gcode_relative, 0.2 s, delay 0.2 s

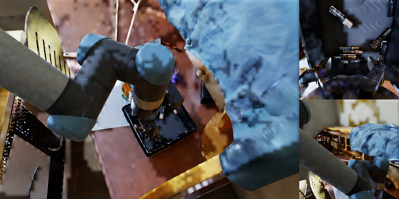R 572 -150 44, -13 -5 -99, 40 -92 0, 73. Camera 574 -409 704, 4 46 -89, 100 -8 0

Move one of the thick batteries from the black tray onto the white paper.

G91 G1 X0.1 Y-0.1 Z-0.6 A0.0 B0.0 C0.0 S69.0
